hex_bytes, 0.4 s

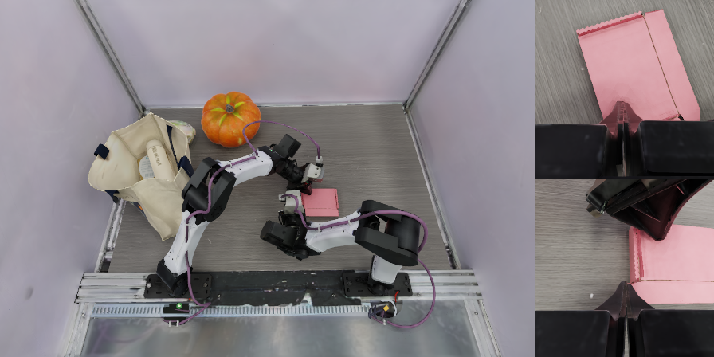R 84 914 402, 12 37 92, 97 -22 -4, 0. L 130 917 474, 78 57 -27, -32 -1 -95, 0. Camera 962, -2 87 50, 100 2 0

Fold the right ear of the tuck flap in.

7B07DE81D800800800FFF810803806800800800FFF
